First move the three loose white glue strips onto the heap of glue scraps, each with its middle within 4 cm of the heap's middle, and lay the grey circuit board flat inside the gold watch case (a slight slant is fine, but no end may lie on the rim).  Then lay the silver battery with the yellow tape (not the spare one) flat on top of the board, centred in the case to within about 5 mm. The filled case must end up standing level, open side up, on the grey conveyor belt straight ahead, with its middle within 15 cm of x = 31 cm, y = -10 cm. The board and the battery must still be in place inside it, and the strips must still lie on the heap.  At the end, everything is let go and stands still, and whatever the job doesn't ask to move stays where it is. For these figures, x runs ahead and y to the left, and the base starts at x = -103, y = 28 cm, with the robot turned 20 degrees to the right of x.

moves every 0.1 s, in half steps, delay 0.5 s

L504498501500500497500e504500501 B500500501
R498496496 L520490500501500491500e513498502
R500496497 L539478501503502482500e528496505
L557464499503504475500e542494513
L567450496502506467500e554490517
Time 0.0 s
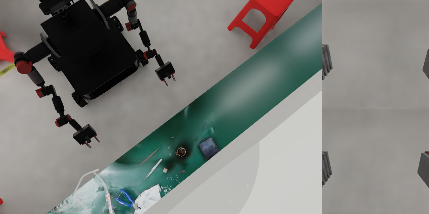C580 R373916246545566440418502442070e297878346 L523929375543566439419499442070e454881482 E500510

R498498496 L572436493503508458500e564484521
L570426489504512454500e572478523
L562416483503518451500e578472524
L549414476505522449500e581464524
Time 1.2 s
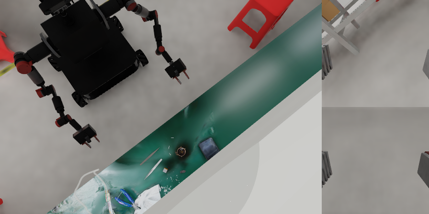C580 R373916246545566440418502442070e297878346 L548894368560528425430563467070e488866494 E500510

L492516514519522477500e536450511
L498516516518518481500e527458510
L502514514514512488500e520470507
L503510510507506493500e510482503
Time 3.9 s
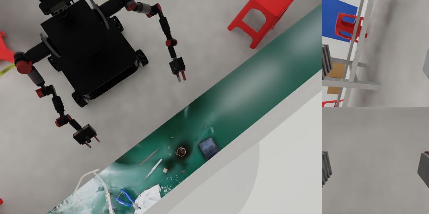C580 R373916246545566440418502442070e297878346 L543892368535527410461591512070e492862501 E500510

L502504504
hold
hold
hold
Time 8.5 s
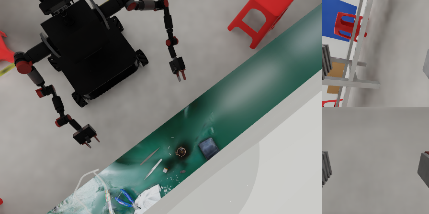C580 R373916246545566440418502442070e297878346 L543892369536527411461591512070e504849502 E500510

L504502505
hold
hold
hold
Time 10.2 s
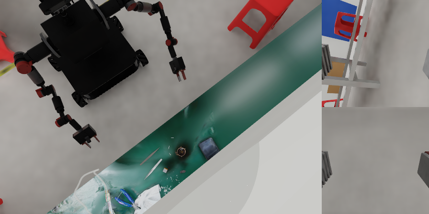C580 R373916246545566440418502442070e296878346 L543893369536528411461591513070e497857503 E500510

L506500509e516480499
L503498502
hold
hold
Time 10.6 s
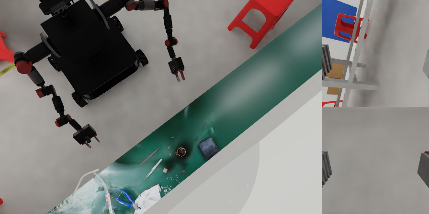C580 R373916246545566440418502442070e296878346 L541892369535527411461591512070e506847502 E500510

hold
Le481524506
Le461546514
L497504500e452554512
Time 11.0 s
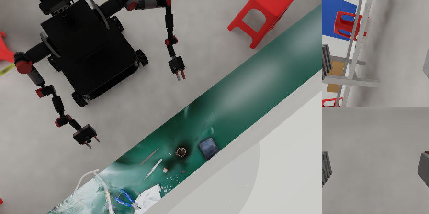C580 R373916246545566440418502442070e296878346 L542892371536528411461591512070e510843502 E500510

Le449554510
Le441558507
L501504506e433564504
L503504507e428564500
L503502507e432558498
L501498506e439550496
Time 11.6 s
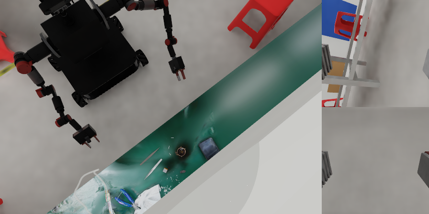C580 R373916246545566440418502442070e296878346 L542892370536528411461591512070e504849504 E500510

L500496503e439548493
Le432554488
Le424560482
Re501508498 L499508502e413574474
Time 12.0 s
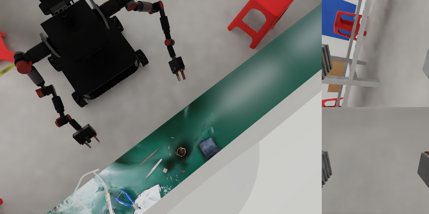C580 R373916246545566440418502442070e296878346 L542893370537528411461591513070e496857504 E500510

Re502526497 Le434572482
R500514500e501528498 L502500504502500494500e461554492
R500510500e501520498 L500498503502500494500e482532502
Re500520497 L497492500e496522509
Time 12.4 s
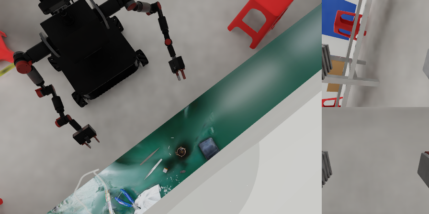C580 R373916245544566439418502443070e296877347 L543892370537528411461591513070e491860503 E500510

Re500520497 L496492502e494522508
Re501520498 L496492502e488526506
Re502520497 L497492500e486528505
Re502520497 L497494500e494524505
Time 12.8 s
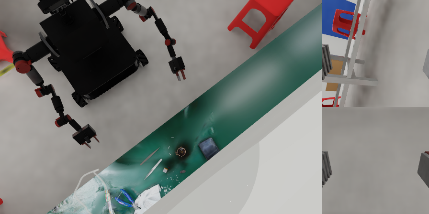C580 R373915245544566440418502443070e296876347 L543894370537529412460591513070e481867499 E500510

Re501520498 L497496500e500520507
Re501520496 Le500520507
Re500520497 Le496522505
Re501520498 Le499522504
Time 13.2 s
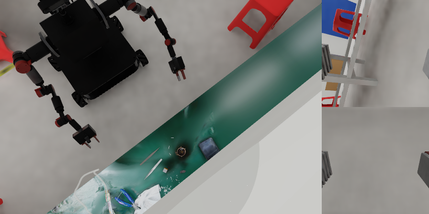C580 R373915246544566439418502442070e296876347 L543893370537528412459590512070e481866499 E500510

Re501520498 Le501520506
Re500520497 Le504518508
Re500520497 Le504518508
Re500520497 Le504518508
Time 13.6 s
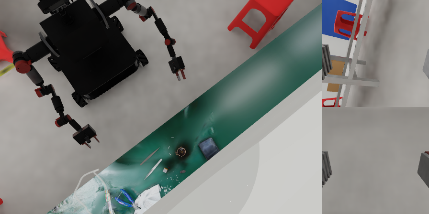C580 R373915246544566439418502442070e296876347 L542892370537528411461591512070e480867499 E500510

Re501520498 Le501520506
Re500520497 Le503518507
Re500520497 Le506518509
Re500520497 Le506518509
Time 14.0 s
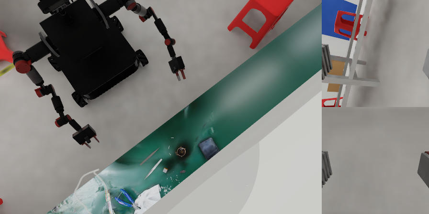C580 R373915245544566439418502443070e296876347 L542892370537528411461591512070e480867499 E500510

R503502500e504500498
R510500500506502499500e516498494
R520498502512506501500e532494486
R532494503517508500500e550490479
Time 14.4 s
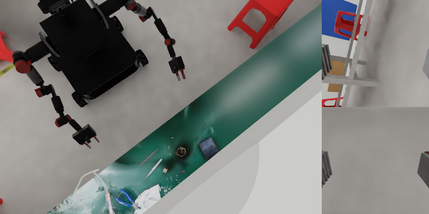C580 R373915245544566439418502443070e297875347 L542892370537528411461591512070e480867499 E500510

R540488506522508501500e561484473
R547482514526510501500e574476469
R554474521529510504500e582470468
R557466531531512505500e588460467
R558454539533514506500e589452468
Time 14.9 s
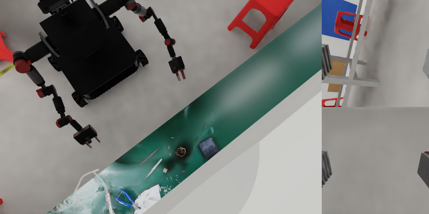C580 R375915246542570442416505445070e301874345 L542892370537528411461591512070e480867499 E500510

R557442551534514507500e593444470
R553430560533514509500e589436475
R546422570531514512500e586430480
R537416576529514514500e581426487
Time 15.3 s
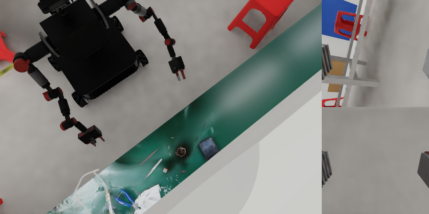C580 R385912250536581455412514454070e317869339 L542892370537528411461591512070e480867499 E500510

R529410580528512515500e576424490
R520408581526512516500e565424495
R513410578520512517500e557430499
R506416573517512517500e549436503
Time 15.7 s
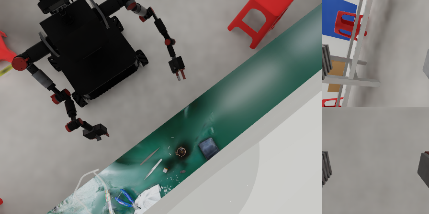C580 R395899261526593473407517469070e335857333 L542892370537528411461591512070e480867499 E500510

R502426566514510515500e540442506
R499438553511508513500e530454507
R498454540507506510500e521466505
R498472523503504507500e512480504
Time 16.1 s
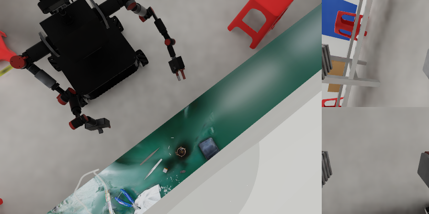C580 R400881278513599490402511482070e350842331 L542892370537528411461591512070e480867499 E500510

R499490509e505494504
hold
hold
hold
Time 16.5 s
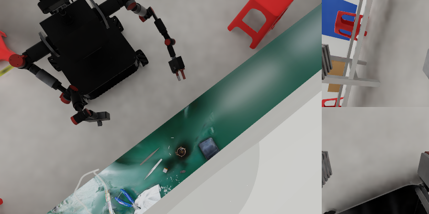C580 R400866290502600499401502489070e357831332 L542892370537528411461591512070e480867499 E500510

hold
R502488501 L494498508502500501500
R500476500 L487496518504500505500
R500472500 L484496523505500503500
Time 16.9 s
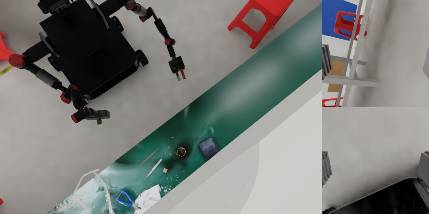C580 R400864292500600500400500491070e359828332 L542892370537528411461591512070e479867499 E500510

R500470500 L484490523505498503500
R501470498 L484494523505498503500
R500468500 L482490522504498505500
R500468500 L484490523504498505500
R500468500 L484490523504498505500
R500482500 L491498513
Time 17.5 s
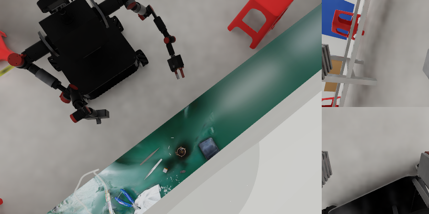C580 R400860293500600500400500491070e359825332 L540891374536531412459590514070e478865502 E500510

R500478500 L491494513503500502500
R500474500 L486492519505500504500
R500468500 L484492523505498506500
R500468500 L484490523505498506500
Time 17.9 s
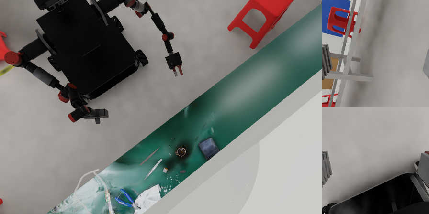C580 R400854293500600500400500491070e359819332 L536889378536534413456588516070e473860504 E500510

R500468500 L484490523505498503500e474480509
R500470500 L484494523505498503500
R500468500 L484492523504498505500
R500468500 L485490521504498505500
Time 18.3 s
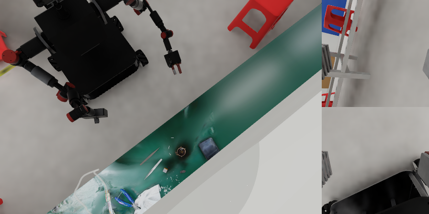C580 R400849293500600500400500491070e359814332 L534889382536538415454587519070e470855506 E500510

R500480500 L491494513
R501480498 L490492515502500504500e482486504
R500476500 L486492519504498505500e478480506
R500470500 L484492523504498505500
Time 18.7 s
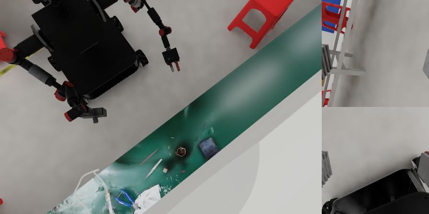C580 R400843293500600500400500491070e359808332 L530887387536542416451584521070e465850508 E500510

R500468500 L484490523505498503500
R500470500 L484492523505498503500
R500468500 L484490523504498505500
R500470500 L484494523505498506500
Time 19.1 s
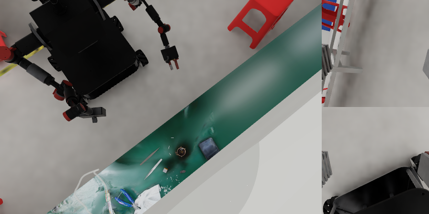C580 R400839293500600500400500491070e359804332 L528886390535545418448582522070e462845510 E500510

R500468500 L484490523505500506500
R500478500 L491492513e485484504
R500480500 L490498515503498502500e482480502
R500474500 L486492517504498505500
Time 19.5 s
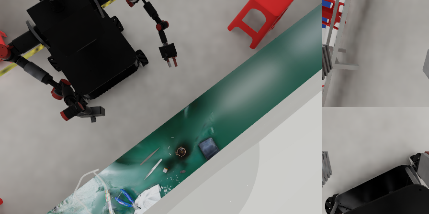C580 R400833293500600500400500491070e359798332 L524884395535548420445580524070e458839512 E500510

R500470500 L484492523505498503500
R501468498 L484490523505498503500
R501468498 L484490523504498505500
R500468500 L484490523504498505500
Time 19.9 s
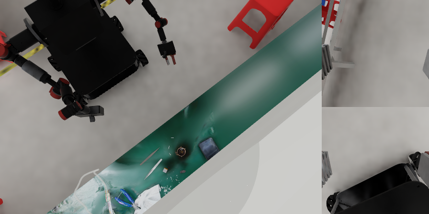C580 R400828293500600500400500491070e359793332 L522883399534552421443578526070e455834514 E500510

R500470500 L484490523504498505500
R500468500 L484490523504498505500
R500480500 L491494513
R500480500 L491494513503500502500
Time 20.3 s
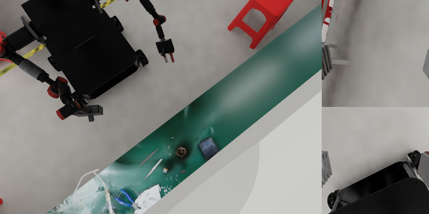C580 R400822293500600500400500491070e359787332 L518882403533555424440575528070e452827516 E500510

R500474500 L486492519505500503500
R500470500 L482490522505498506500e476468503
R500468500 L484492523504498505500e477468501
R500468500 L484492523504498505500
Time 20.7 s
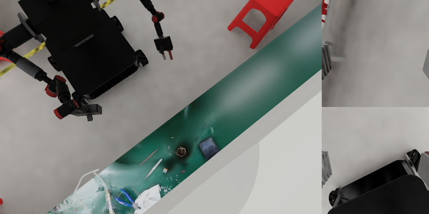C580 R400816293500600500400500491070e359781332 L515881407532558425437572529070e449820518 E500510

R500470500 L484490523504498505500
R500470500 L484488523505498503500
R500470500 L484490523506498505500
R500480500 L491492513
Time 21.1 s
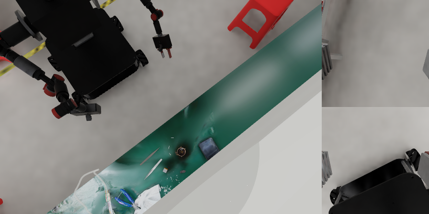C580 R400811293500600500400500491070e359777332 L512879411531561427435570531070e447815519 E500510

R500480500 L491494513502498504500
R500474500 L486494519502498504500
R500468500 L484490523504498505500
R500468500 L484490523504498505500
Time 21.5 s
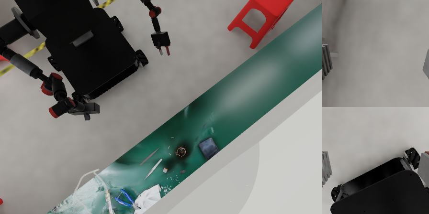C580 R400805293500600500400500491070e359771332 L509877415530564430433567532070e443808520 E500510

R500470500 L484490523505498503500
R500470500 L484492523505498503500
R500468500 L483490520504500505500
R500468500 L484490523505500506500
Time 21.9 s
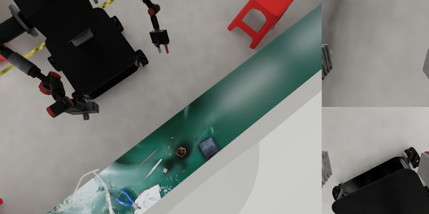C580 R400801293500600500400500491070e359766332 L507876419529567432431564533070e442803521 E500510

R500480500 L490492515
R500480500 L491492513503498502500
R500476500 L486494519502498504500
R500470500 L484492523504498505500
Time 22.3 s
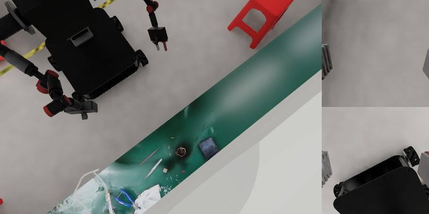C580 R400795293500600500400500491070e359760332 L503875424527570434428560534070e440796523 E500510

R500470500 L484492523505498503500e484468501
R500468500 L484488523505498503500
R500470500 L484490523504498505500
R500468500 L484490523504498505500
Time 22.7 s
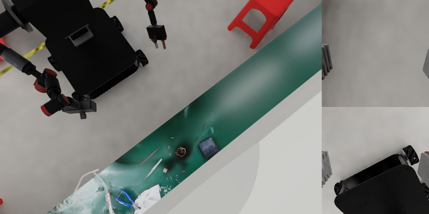C580 R400790293500600500400500491070e359755332 L501874427526572436426558535070e439790523 E500510

R500468500 L484490523505498506500
R500480500 L491492513
R500480500 L491492513503500502500
R500476500 L486494519503498502500
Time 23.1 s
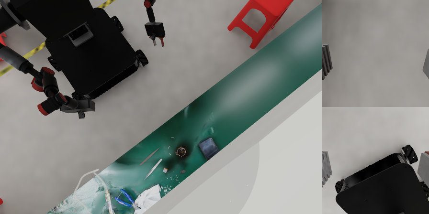C580 R400784293500600500400500491070e359749332 L497872432525575439424554536070e437784524 E500510

R500470500 L484492523504498505500
R500470500 L482490522504498505500
R500468500 L482490522504498505500
R500468500 L484490523505498503500
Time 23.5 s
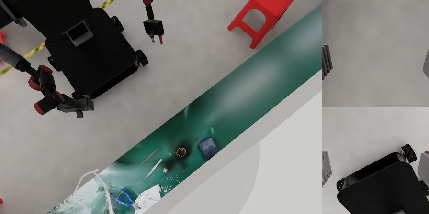C580 R400779293500600500400500491070e359744332 L495871436522578441422551537070e436777525 E500510

R500468500 L485490521505498503500
R499470502 L483490520504500505500
R500480500 L490492515
R500480500 L490492515503498502500e491480496
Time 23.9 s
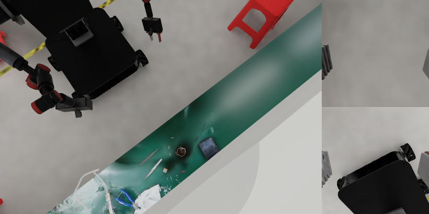C580 R400774293500600500400500491070e359739332 L491870440521580444420547537070e435772526 E500510

R500474500 L486494519505498503500e487474493
R500468500 L485490521504498505500
R500470500 L485490521504498505500
R500470500 L485490521505498503500
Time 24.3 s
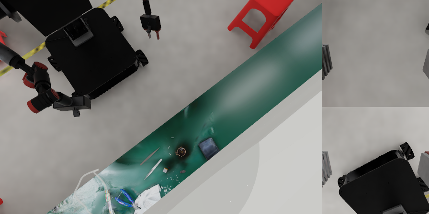C580 R400768293500600500400500491070e359733332 L488868445519582446418543538070e434765527 E500510

R500468500 L484490523506498505500
R500468500 L484490523505498506500
R500468500 L483488520504498505500
R500480500 L491492513
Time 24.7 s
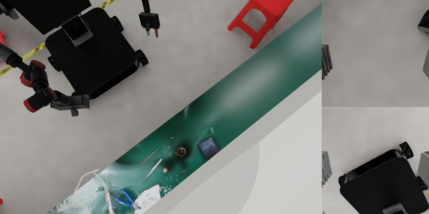C580 R400763293500600500400500491070e359728332 L486867449517584449417540538070e433760526 E500510

R500480500 L490492515503500502500
R500476500 L486494519504500505500
R500470500 L485490521504498505500
R500470500 L485490521505498503500
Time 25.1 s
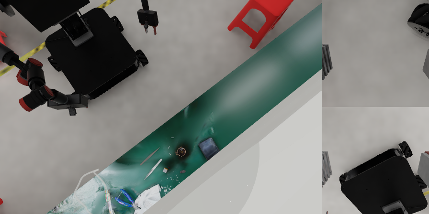C580 R400757293500600500400500491070e359722332 L482866453515587452415536539070e433754526 E500510

R498468499 L484490523505498503500
R500468500 L482490522504498505500
R500468500 L485488521504498505500
R500470500 L485490521504498505500
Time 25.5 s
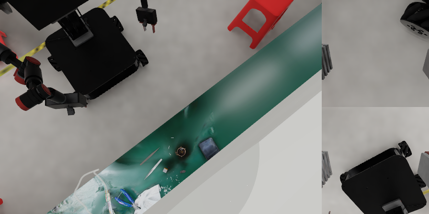C580 R400752293500600500400500491070e359718332 L479864457513588455414532539070e433750527 E500510

R500480500 L491492513
R500482500 L492492511503500502500
R500480500 L490494515
R500478500 L490492515503498502500
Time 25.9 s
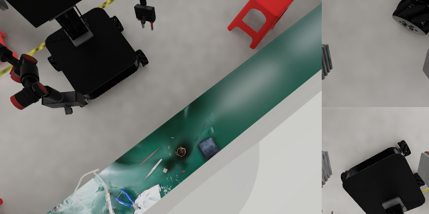C580 R400746293500600500400500491070e359712332 L476863462510590458412528539070e433744527 E500510

R500480500 L490494515
R500482500 L492492511502500504500
R500484500 L491494509
R500484500 L490494510503498502500
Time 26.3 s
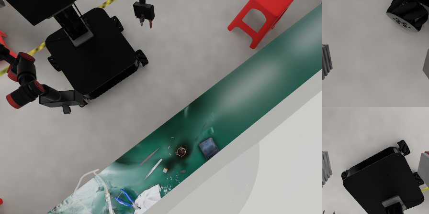C580 R400742293500600500400500491070e359708332 L473862465508591460411525539070e433740527 E500510

R500486500 L493496510
R500488500 L494498508
R500486500 L495494506500500503500
R500490500 L494496508
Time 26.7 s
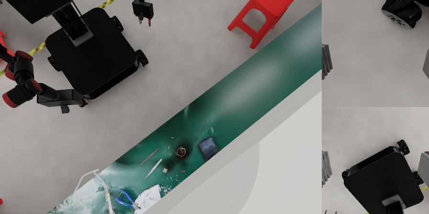C580 R400738293500600500400500491070e359704332 L471861468507592462411523539070e433736526 E500510

R500490500 L495496506502498501500
R502490501 L495496506
R500488500 L494496508502500501500
R500490500 L494498508
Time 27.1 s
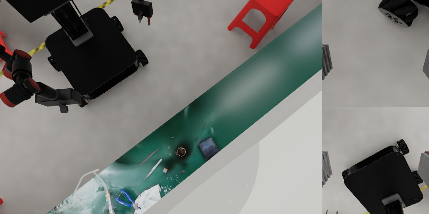C580 R400736293500600500400500491070e359701332 L470860470506593463410521538070e434734526 E500510

R500488500 L495496506503500502500
R500490500 L495496506
R500488500 L497494505
R500490500 L495496506500498503500
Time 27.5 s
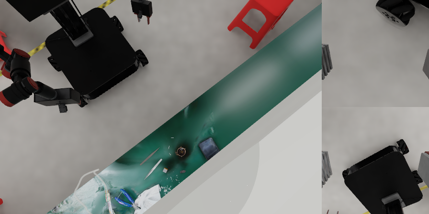C580 R400734293500600500400500491070e359699332 L469860472505593464410520539070e434732526 E500510

R500494500 L498498503
hold
hold
hold
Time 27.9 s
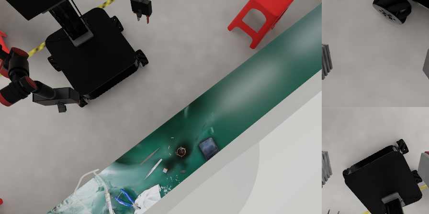C580 R400732293500600500400500491070e359697332 L468859473504594466410518539070e434731525 E500510

E410711
E410711
E452669
E491599
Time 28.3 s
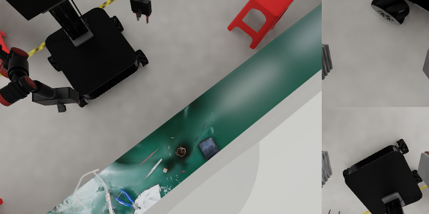C580 R400732293500600500400500491070e359697332 L467859473503594465409517538070e434730526 E498513

E500530
hold
hold
B505501500
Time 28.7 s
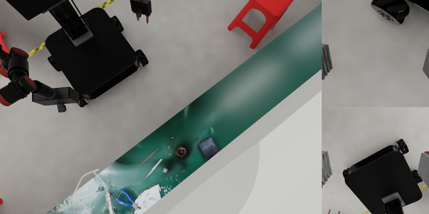C580 R400732293500600500400500491070e359697332 L467859473503594465409517538070e434730526 E484535

B510502500
B514504500
B517505500
B518505500
